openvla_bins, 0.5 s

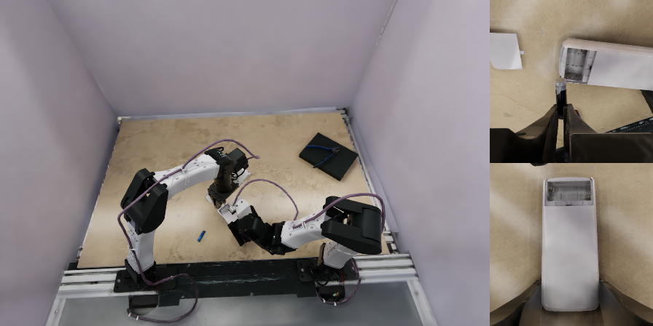R -15 235 961, -53 -15 84, 74 -56 37, 54. L -99 150 960, -2 54 84, 75 56 -35, 9. Camera 945, -2 -56 -83

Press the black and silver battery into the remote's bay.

128 128 128 128 126 128 37 130 135 135 126 134 135 0
